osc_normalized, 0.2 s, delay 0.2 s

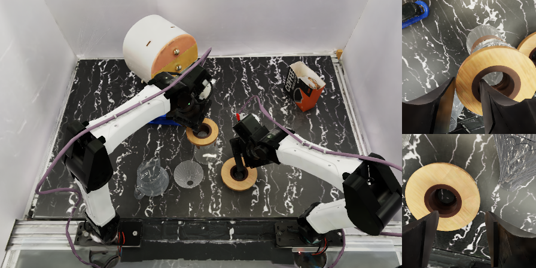R 212 -138 76, 41 12 -90, 27 -96 0, 63. L 297 44 169, 35 -19 -92, -45 -89 1, 31. Camera -210 -15 952, 52 4 -85, 1 -100 -4

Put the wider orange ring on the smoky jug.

[-0.005, -0.001, -0.003, 0.000, 0.000, 0.000, -0.39, 0.010, -0.005, 0.010, -0.005, -0.007, -0.001, 1.00]
